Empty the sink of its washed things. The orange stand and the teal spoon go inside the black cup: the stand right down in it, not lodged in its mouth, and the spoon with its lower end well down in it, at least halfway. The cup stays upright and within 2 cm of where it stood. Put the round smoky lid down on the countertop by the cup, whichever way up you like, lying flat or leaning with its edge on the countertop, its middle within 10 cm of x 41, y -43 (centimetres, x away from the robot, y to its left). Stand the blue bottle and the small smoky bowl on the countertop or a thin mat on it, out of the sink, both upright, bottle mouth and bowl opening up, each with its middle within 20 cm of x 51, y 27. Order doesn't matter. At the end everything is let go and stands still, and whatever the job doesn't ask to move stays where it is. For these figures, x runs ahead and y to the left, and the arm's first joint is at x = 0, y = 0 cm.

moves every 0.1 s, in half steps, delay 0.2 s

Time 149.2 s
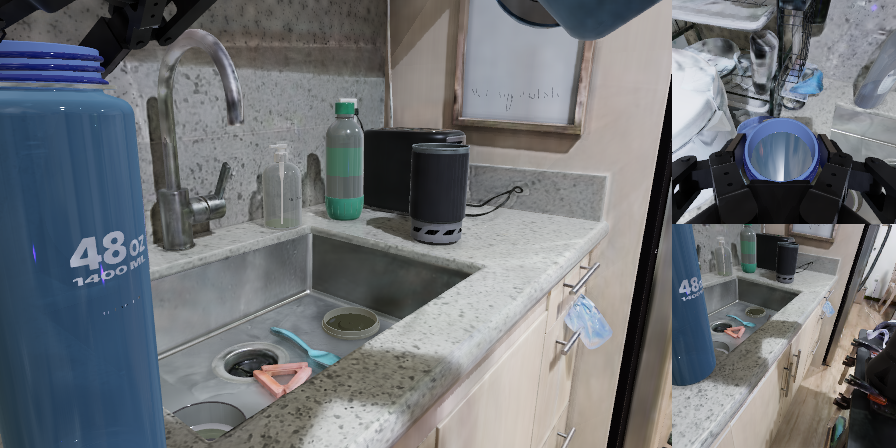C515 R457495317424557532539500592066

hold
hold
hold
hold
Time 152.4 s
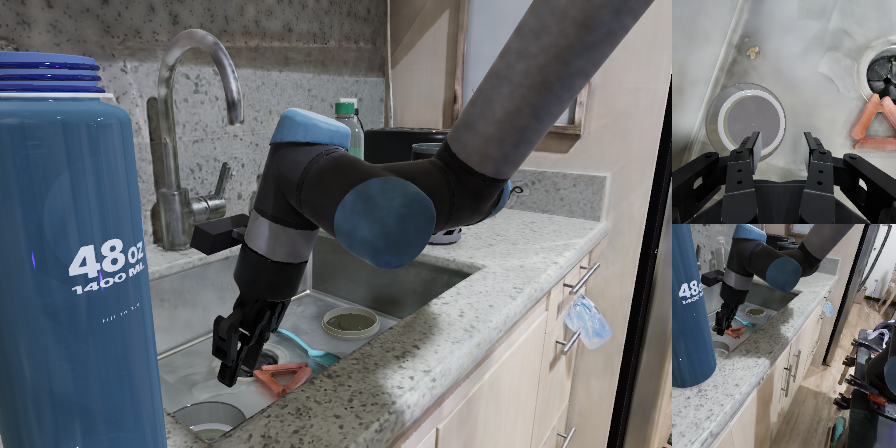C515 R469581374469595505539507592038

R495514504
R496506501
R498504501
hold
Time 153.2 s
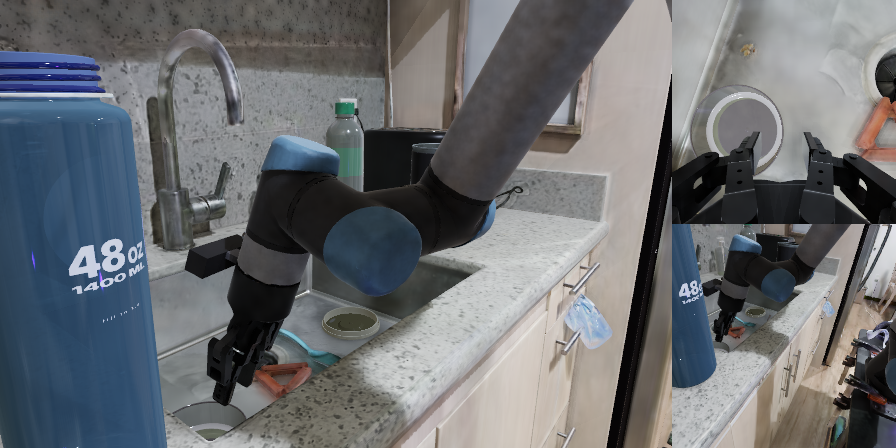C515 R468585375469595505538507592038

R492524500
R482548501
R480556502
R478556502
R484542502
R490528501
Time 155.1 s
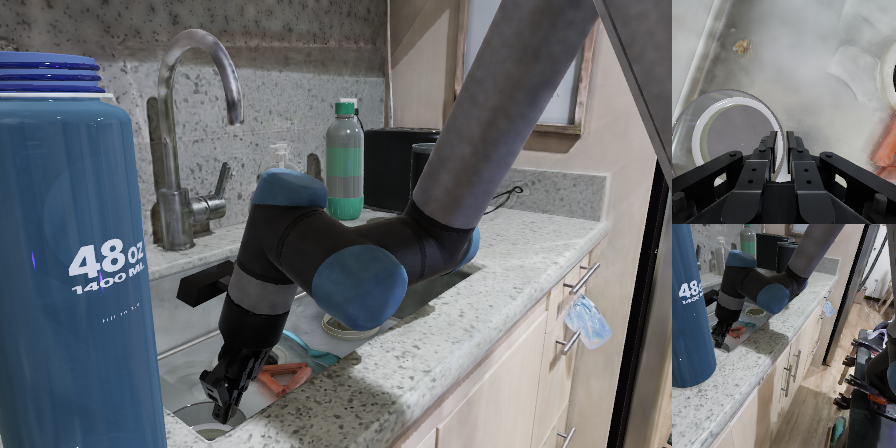C515 R465593375469595505538507592006

R500498500500500500494
R500474500500500500494
R501450502
R498404509501494502494
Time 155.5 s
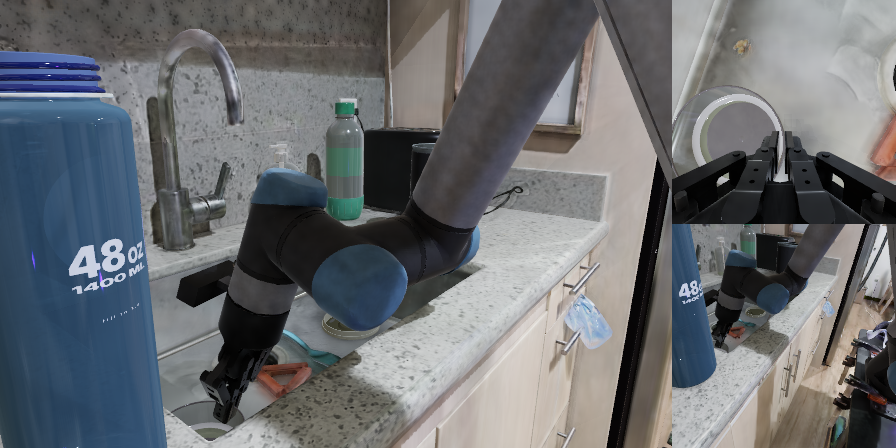C515 R465593375469595505538507592006

R499364517501488502494
R489328522501476502494
R482302524500466500494
R458298507500458500494
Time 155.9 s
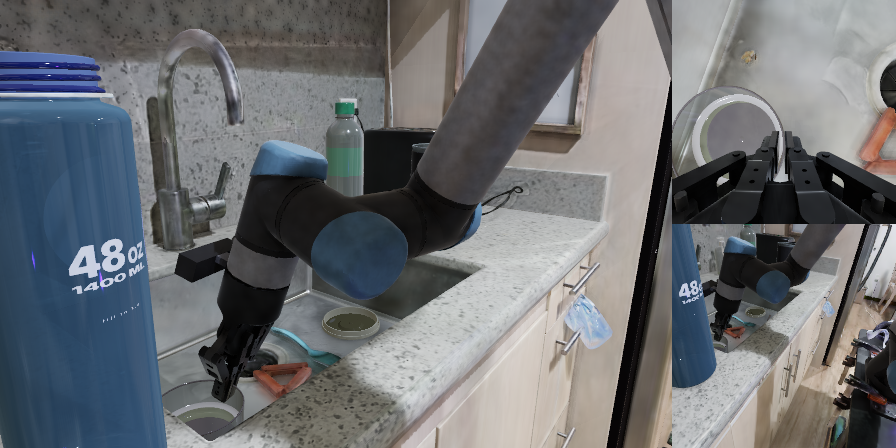C515 R465581376469595504536507593006

R437300489500452500494
R405328456501450502494
R378356428501450502494
R356402401501452502494
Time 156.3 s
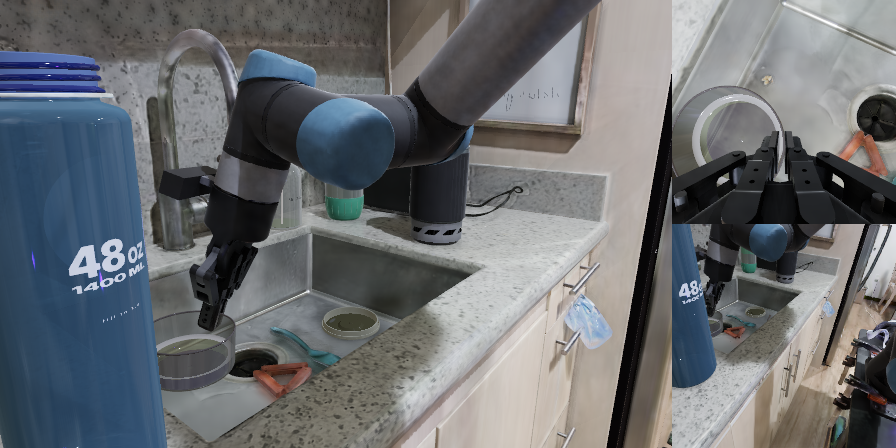C515 R459558377469595499519507598006

R340442383501454502494
R347480383500460500494
R359510388500464500494
R393530416500474500494
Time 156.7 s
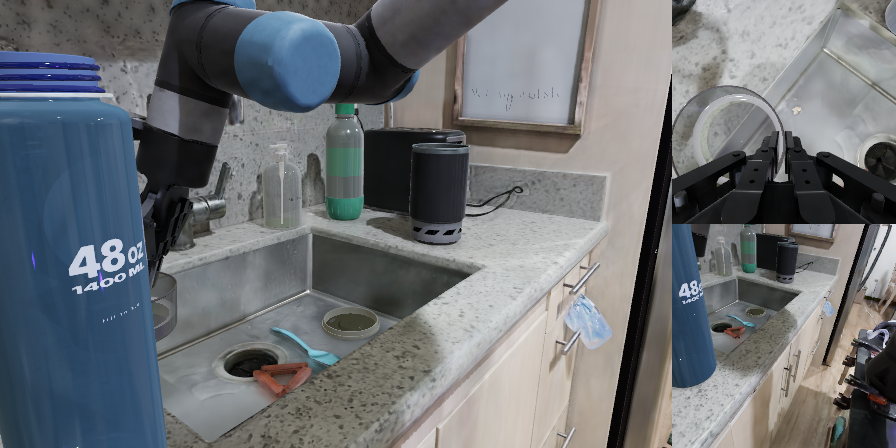C515 R442546366469595493499507600006

R425544440500482500494
R454546463500488500494
R474544480500494500494
R487534491
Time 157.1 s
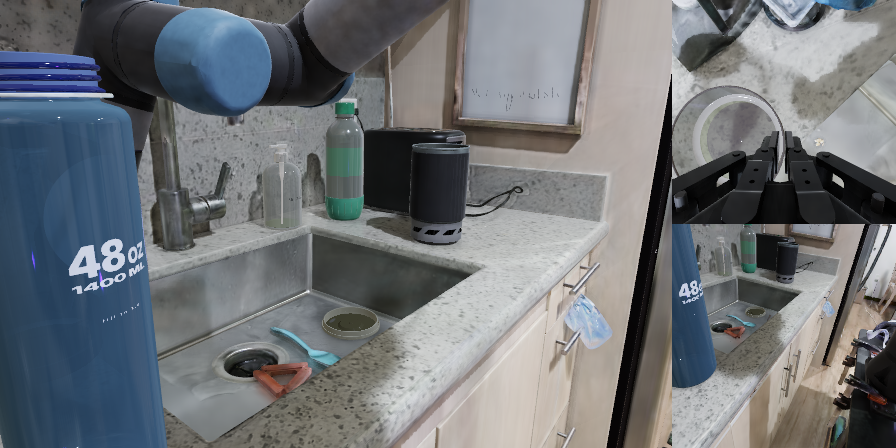C515 R430549356470595490489507599006

R493524496
R498518499500498500532
R499514498500500500532
R499512498499500498532
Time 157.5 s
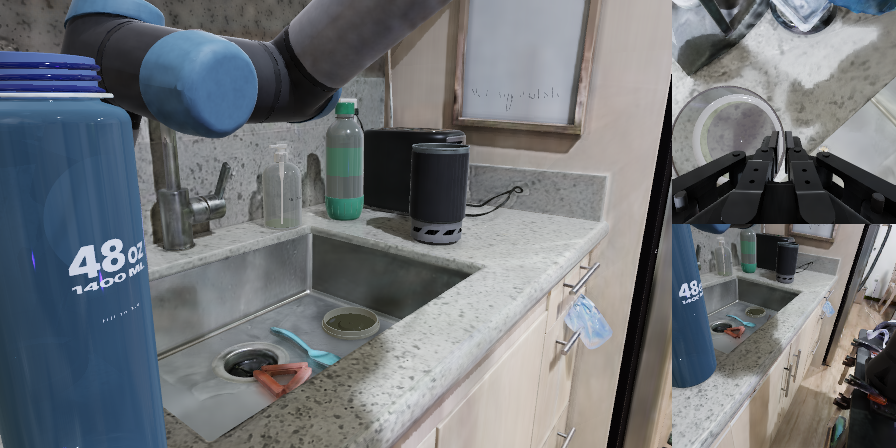C515 R428552355470595490488507599006

R499510498499500498532
R500506500499500498520
R500504500500500500507
hold
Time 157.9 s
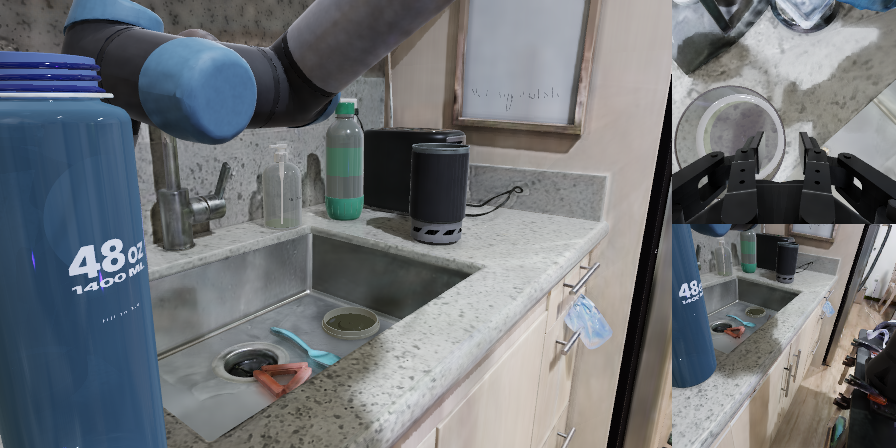C515 R428553355470595490488507599038

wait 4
R507476502
R514456504
R524442512500498500500
R530432519500496500500
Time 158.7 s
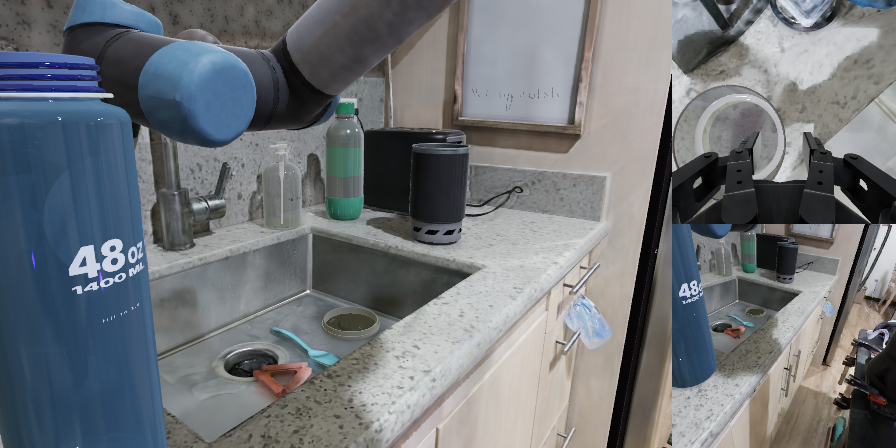C515 R429553355470595490488507599038

R557450546504482501490
R582470570508468500490
R610510598513450501490
R632544617516438500490
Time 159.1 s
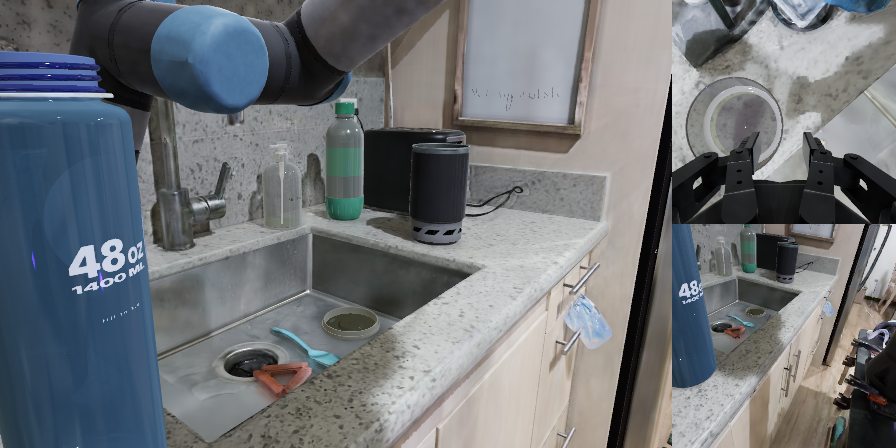C515 R434547358471595489484506598038

R645574626518428499500
R653596630518424499500
R653610632518420499500
R653620632518420497500
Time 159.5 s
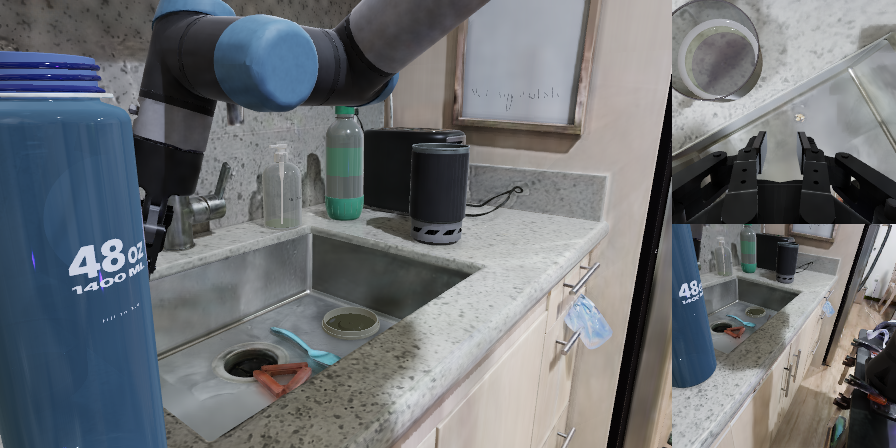C515 R449553372474596489459500591028

R651630630515418496500
R649636631513418494500
R637638626507418490500
R628638622504420486500
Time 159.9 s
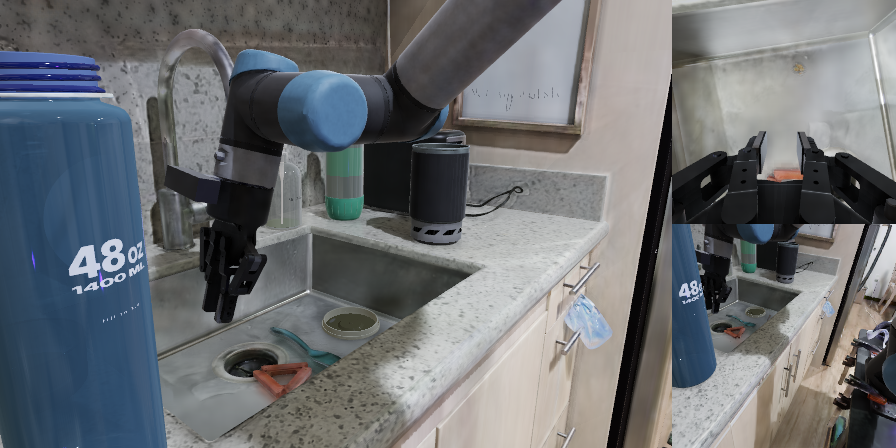C515 R467567388479597488431494572028

R600630599502434485500
R575620575500448485500
R548606545499466490500
R525592524500480494500
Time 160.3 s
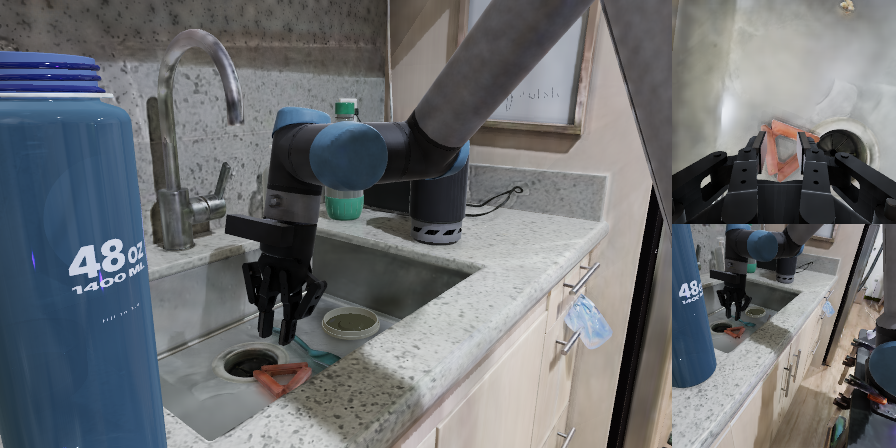C515 R481583401489598485412497548028

R513566511499490496500
R506542507
R503524503
R502514501
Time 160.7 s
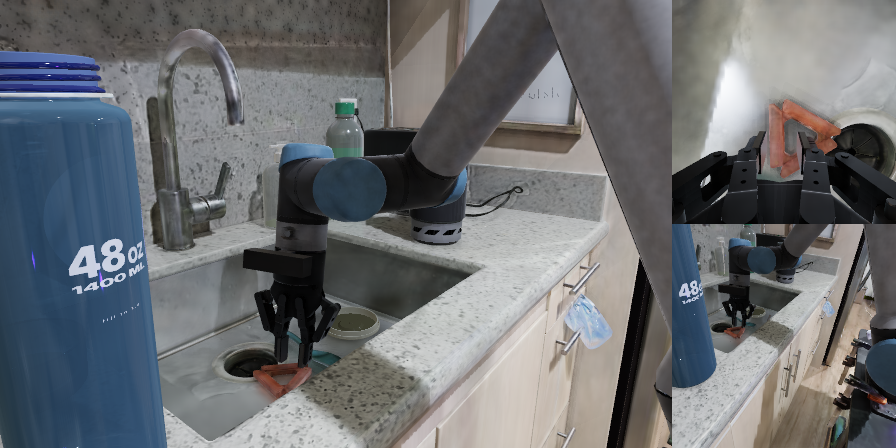C515 R484593404493598484408500540028

R501506502
R501504502
hold
hold
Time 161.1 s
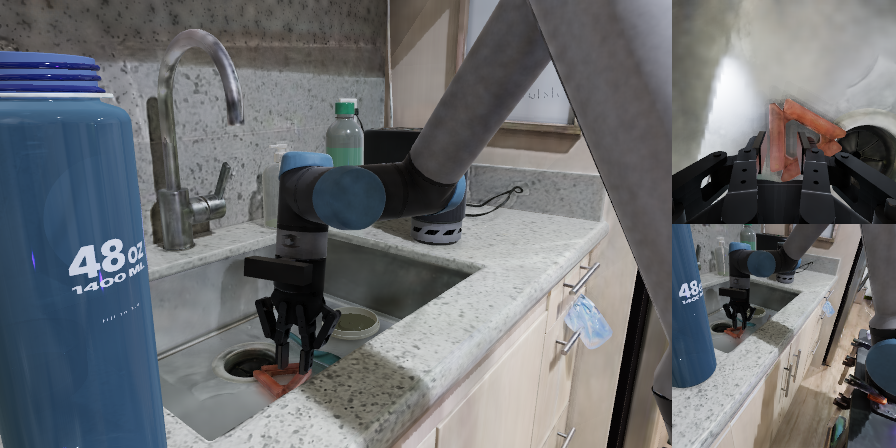C515 R484595404493598483408500540028

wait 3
R504502499502494499500
R507506496500490500500
R507512494500490500500
R506518492500492500500
R504522491
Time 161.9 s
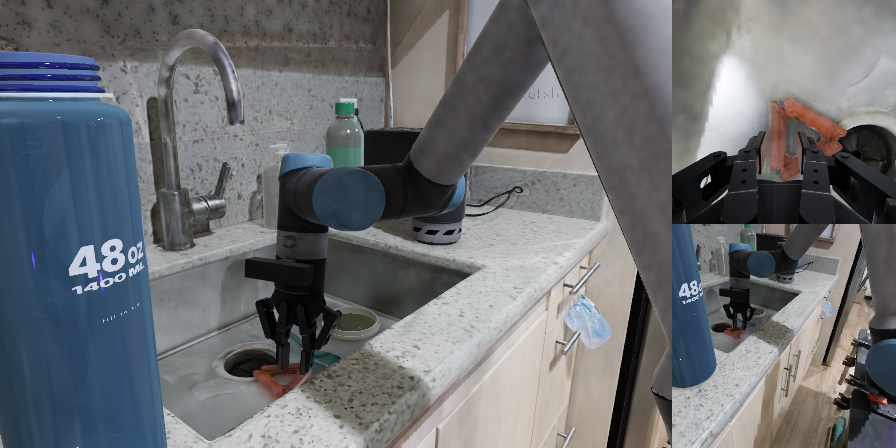C515 R485595404494598484407500538028

R504526491
R502520491
R502516491
R500510494
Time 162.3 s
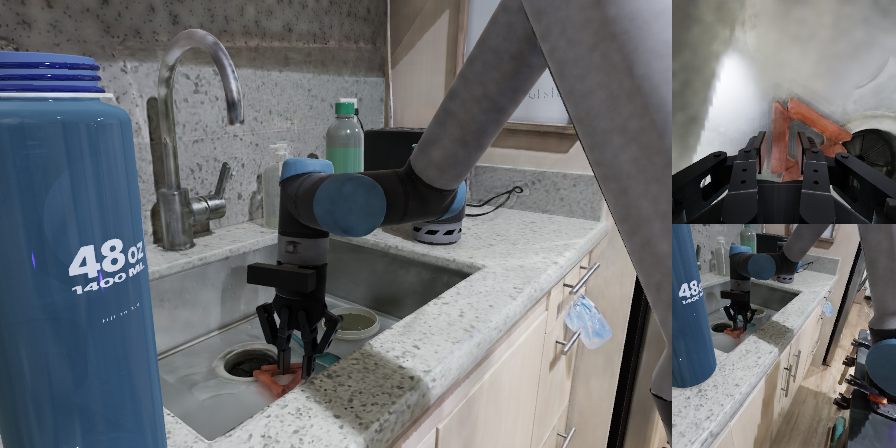C515 R485598404494599484407500536028

R500506494
R500504494
R500504494
R500502494
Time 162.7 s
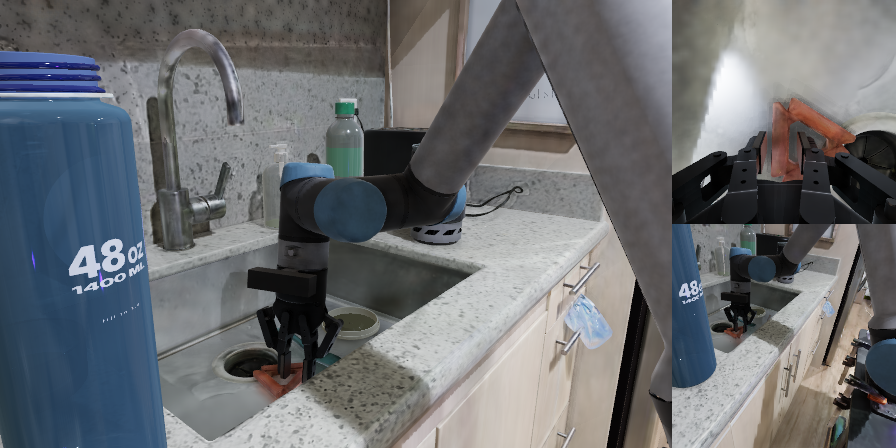C515 R485599404494599484407500536028

R501502496
hold
hold
hold
hold
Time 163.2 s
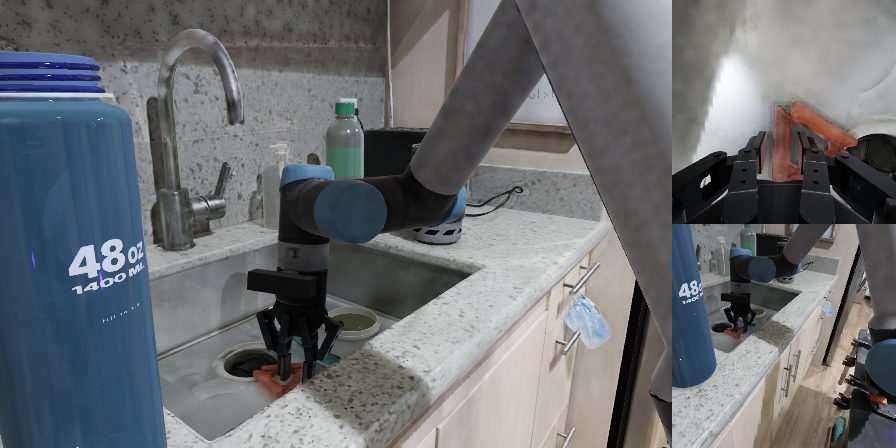C515 R485599403494598484407500536028

hold
R500500500500500500472
R500500500500500500472
R500500500500500500472
hold
R500500500500500500485
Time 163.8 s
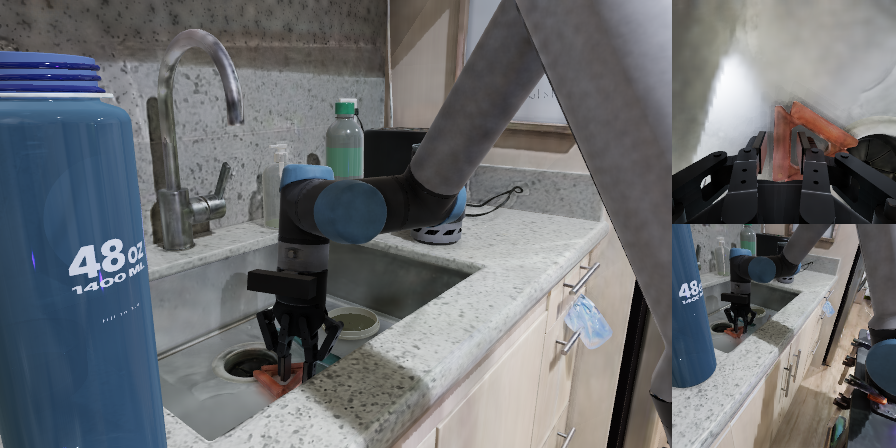C515 R485599403494598484407500536015

R500500500500500500485
R501476502500500500485
R502450501
R529408500501504502490
R556372501501506504490
R594348501502510506490
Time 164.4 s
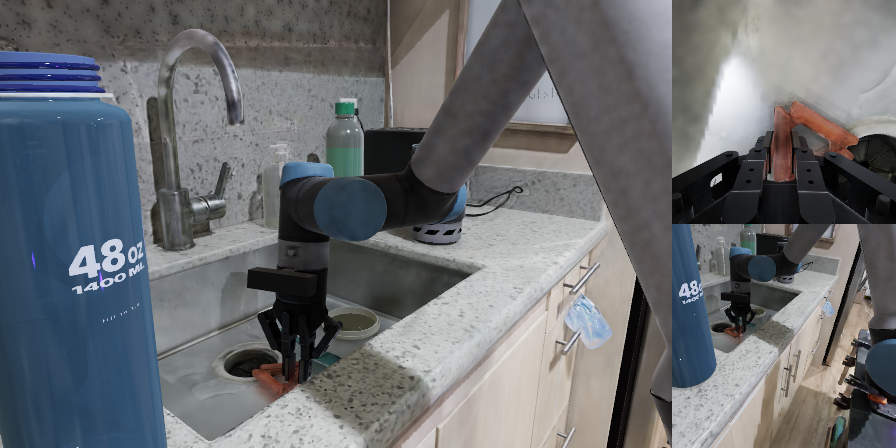C515 R486596403494598483407501536015

R624334498502512506490
R648332494502514506490
R664334492502516506490
R679344485501516504490
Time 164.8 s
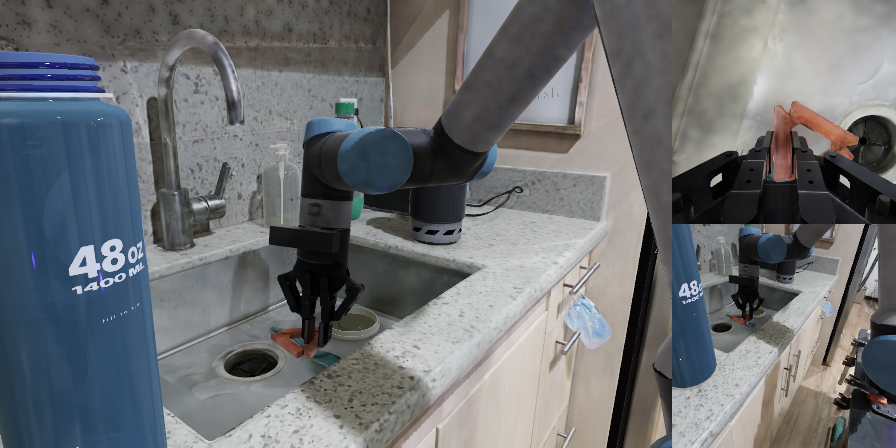C515 R497578403492598484408499539015

R690356480501514504490
R701384469500512500490
R708410458499510498490
R689448455499506496490
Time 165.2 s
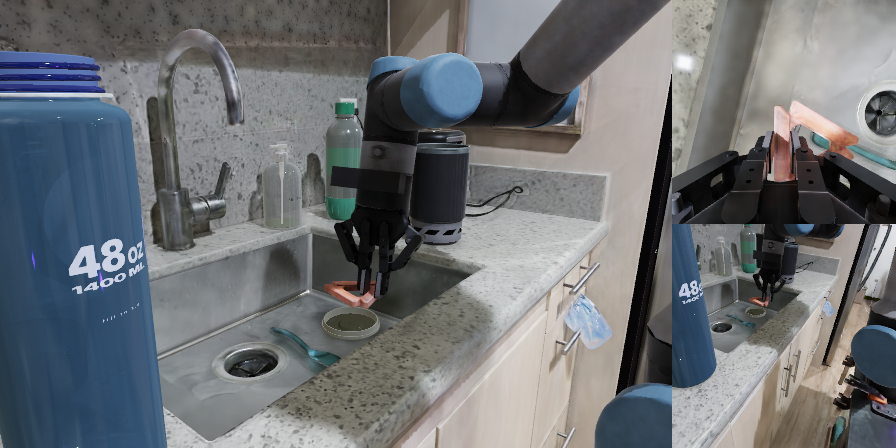C515 R519560402489598485411497545015

R670478454498504494490
R623506464498502494490
R582524475
R548530485
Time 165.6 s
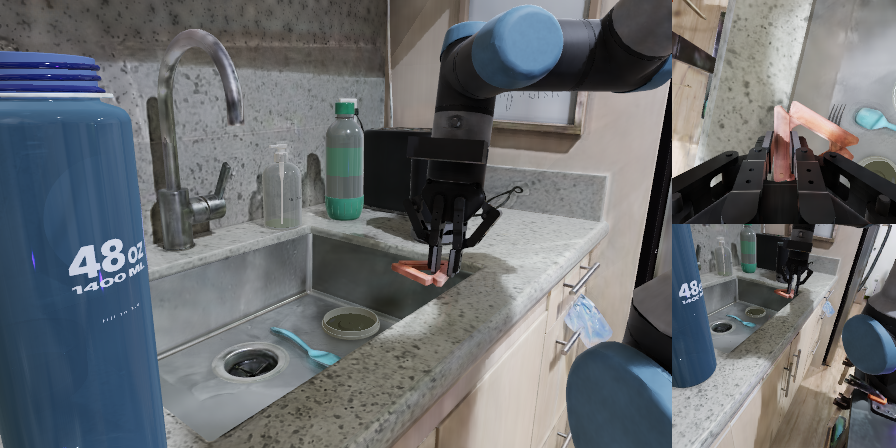C515 R541554397491598485412499547015

R524530491
R512522497
R506514498
R504510499500500500514
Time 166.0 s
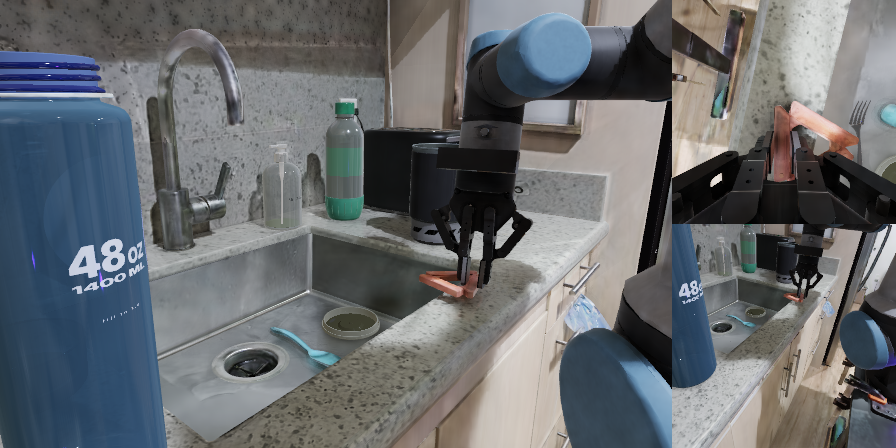C515 R546558395492598484412500547015

R502506501500500500512
R502504501500500500512
R502502501500500500512
R502500499500502500506
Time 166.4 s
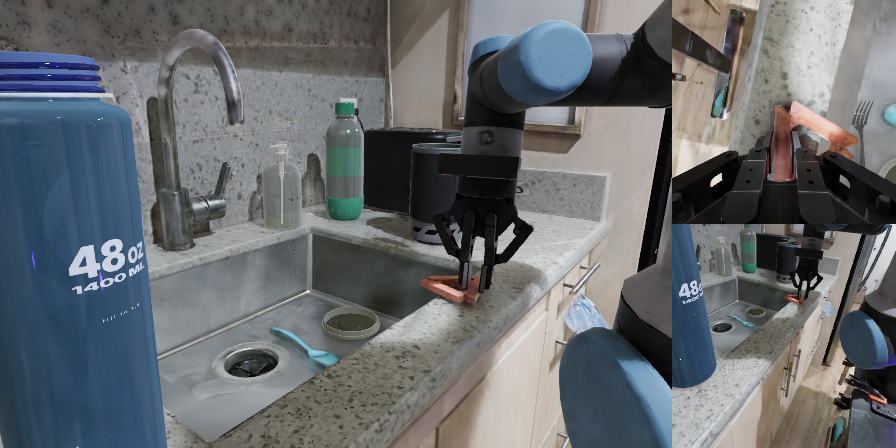C515 R546559395492598484412500547021

hold
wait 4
R501480504
R502460506
R495448504502492485500
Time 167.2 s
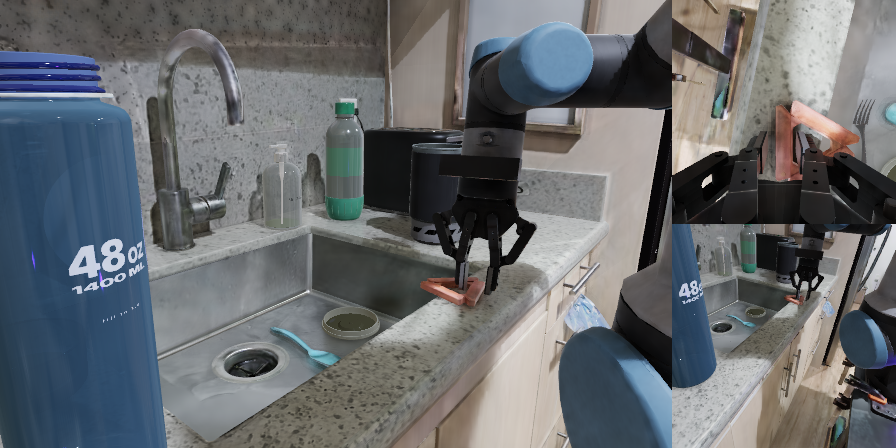C515 R547559395492598484412500548027

R485442500502486470500
R468442490501476446511
R453444482501468423511
R440450479500460404511
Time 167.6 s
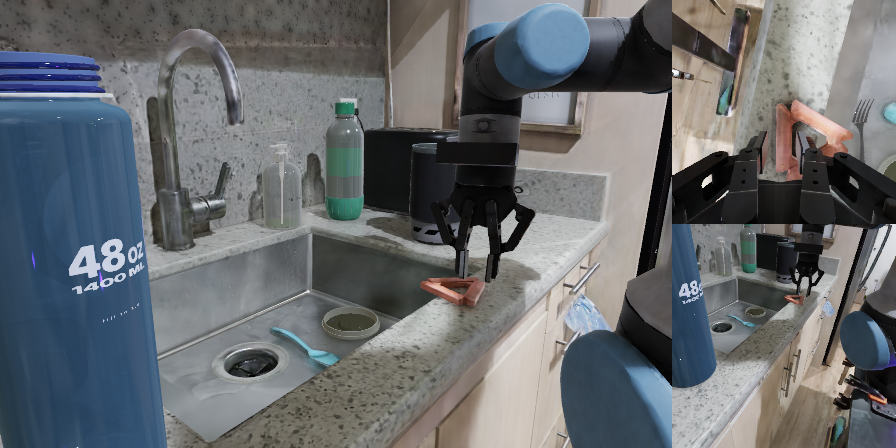C515 R546553395500599484411507545027

R430458480501456394511
R423472486499452386500
R419482492498452382500
R418502502494454381500
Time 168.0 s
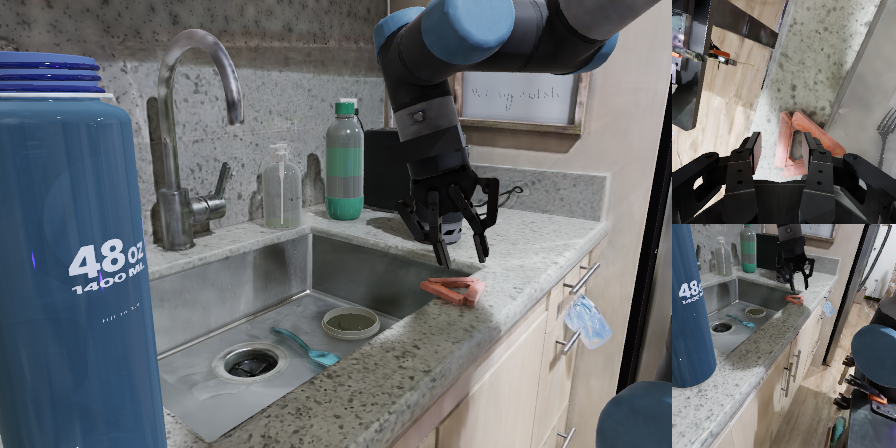C515 R540548392540591486415542531038

R418516512490458382500
R424536525484466384500
R429550535480472383500
R442560545478484390500
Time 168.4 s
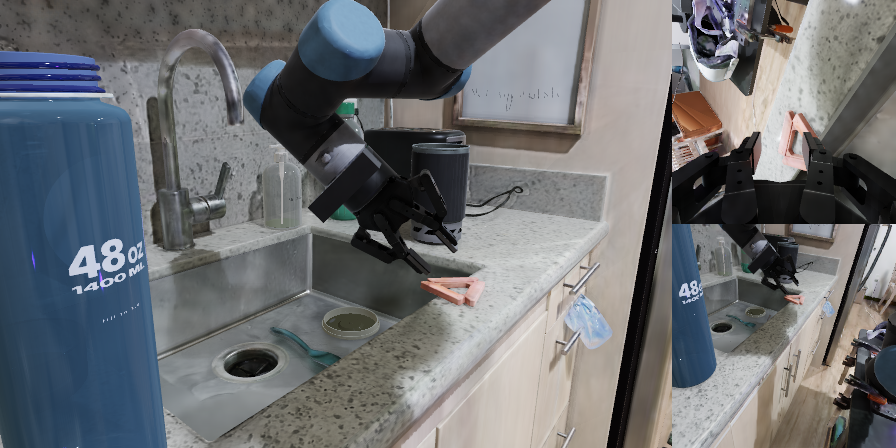C515 R531548392580560494442580515038

R454566550475492395500
R469568554479498417500
R484566554484500436500
R491550542489500460500
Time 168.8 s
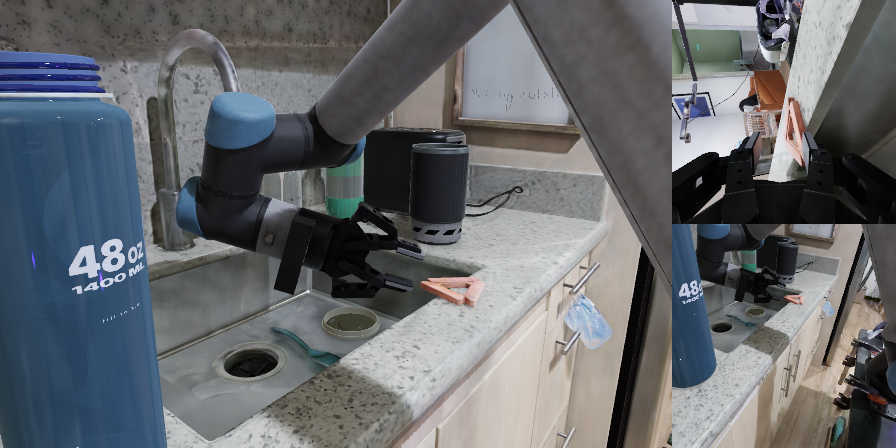C515 R525555397598518495482598505038

R495536528494500477500
R498522515496500487500
R498512509498500494500
R499508504
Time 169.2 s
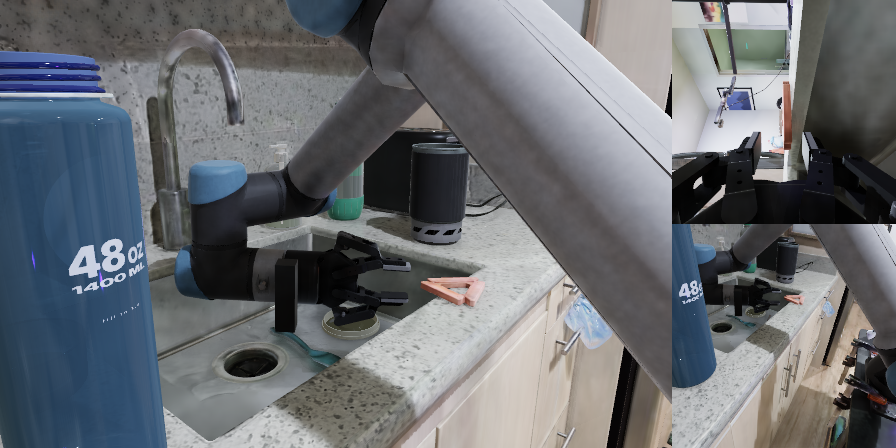C515 R524561401600501494499600501038

R499506502
R499504502
hold
hold
